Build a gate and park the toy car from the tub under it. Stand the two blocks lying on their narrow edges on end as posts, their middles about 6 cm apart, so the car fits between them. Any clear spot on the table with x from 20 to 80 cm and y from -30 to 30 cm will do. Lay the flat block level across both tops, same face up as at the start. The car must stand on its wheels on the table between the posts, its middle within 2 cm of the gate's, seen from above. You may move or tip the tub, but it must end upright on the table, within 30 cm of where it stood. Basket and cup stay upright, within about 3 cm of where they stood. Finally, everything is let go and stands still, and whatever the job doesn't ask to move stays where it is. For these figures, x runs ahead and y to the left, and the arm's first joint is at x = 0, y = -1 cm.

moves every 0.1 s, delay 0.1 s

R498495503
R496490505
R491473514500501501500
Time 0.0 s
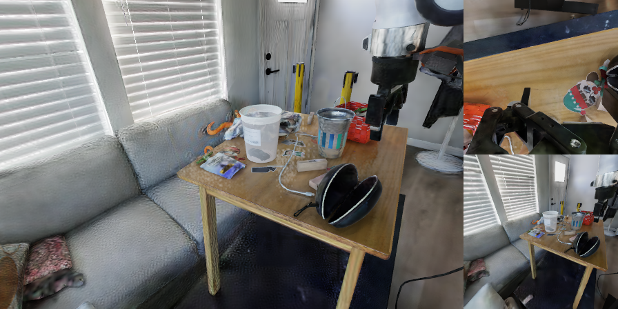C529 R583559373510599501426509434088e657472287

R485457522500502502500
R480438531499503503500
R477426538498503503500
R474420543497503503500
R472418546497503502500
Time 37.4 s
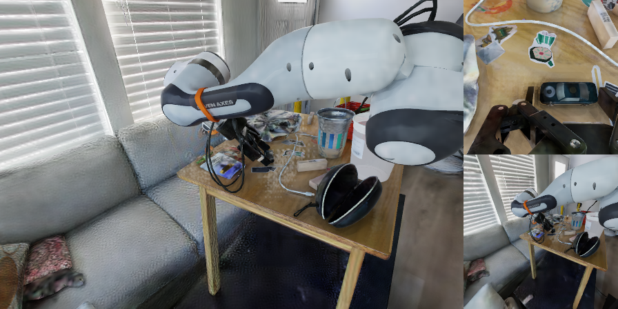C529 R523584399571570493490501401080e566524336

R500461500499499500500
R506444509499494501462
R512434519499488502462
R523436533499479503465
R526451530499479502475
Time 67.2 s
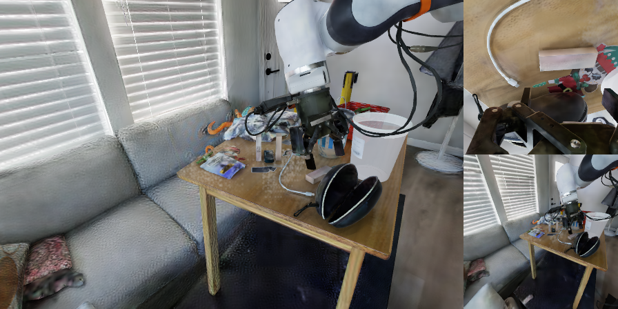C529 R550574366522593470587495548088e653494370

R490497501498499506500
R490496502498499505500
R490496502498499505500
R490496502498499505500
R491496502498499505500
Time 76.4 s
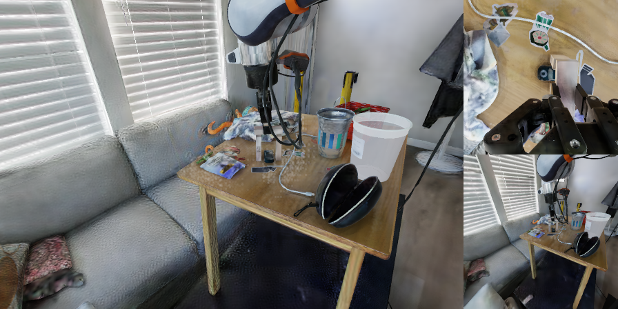C529 R520563398511599503492503400024e595480310

R500493502496498501490
R500493501496498501490
R500493501496498501490
R500493501496497500490
R501494500496498500490
R500495500497499500490
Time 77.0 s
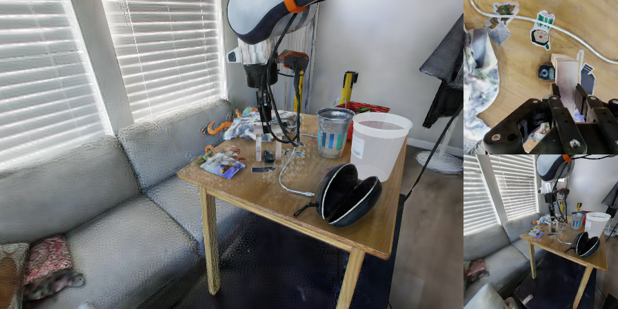C529 R520562399511599501493502400024e594480311

R500497499
R500499498
R500500498
hold
hold
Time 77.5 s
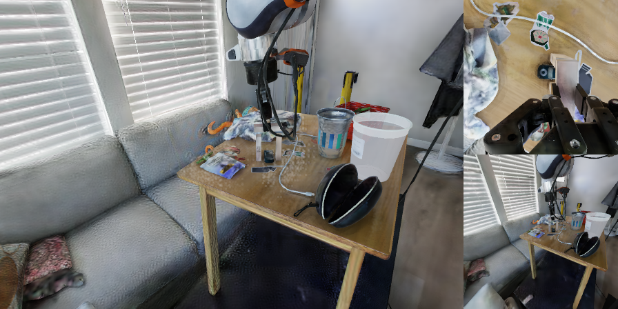C529 R520561399511599499494499400024e594481312

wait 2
R501503500
R501505500
R502510500
R502515500
R502516500
R501516501
R500512502
R499509503
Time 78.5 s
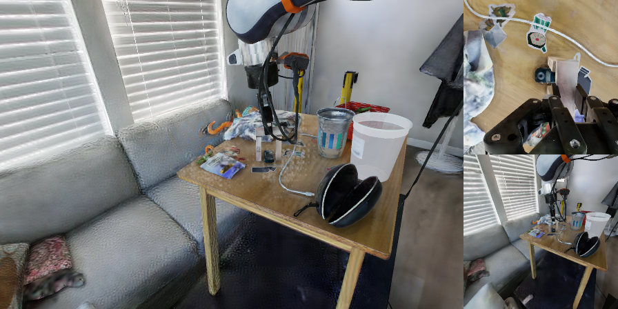C529 R521563398512599498494498400024e594481312

R499508503502500502520
R498507503502500502520
R498507503502500502520
R499506501501500501512
R499504500
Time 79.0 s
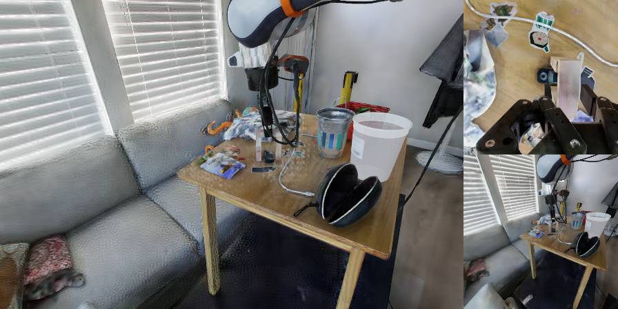C529 R521565399511599499494500400043e594481312

hold
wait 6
R500494500
R500488500
R499470500
R498453500
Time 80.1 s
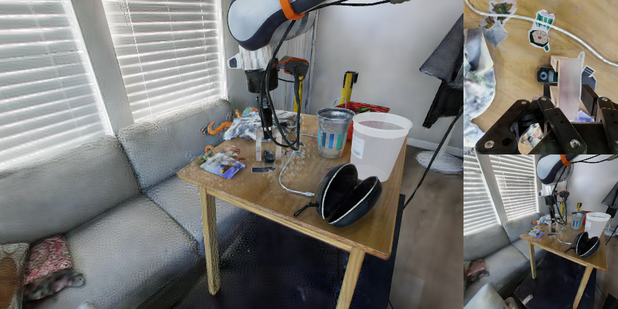C529 R520565399510599500494500400045e594481312

R499436499
R501426498
R504434498
R506446500
R509465502500502497500
